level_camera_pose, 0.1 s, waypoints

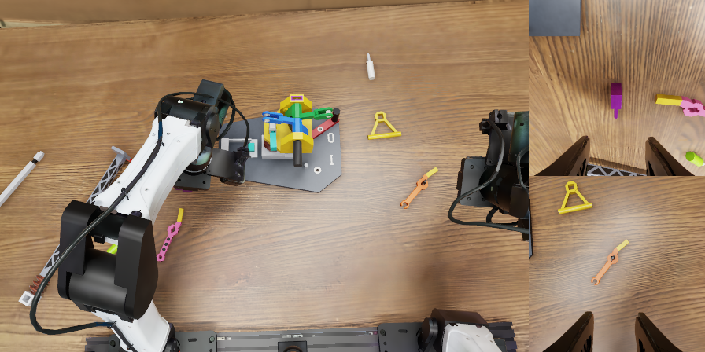R 302 663 224, 4 89 44, 100 0 -10, 28. L -175 811 280, -26 97 0, -1 0 -100, 37. Camera 900, -3 94 33, 100 4 0
R576666306504589544600500490028 L456703320474597500499500400037

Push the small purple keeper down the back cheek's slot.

R576666306503590544600501491028 L454710319474597500498499400037
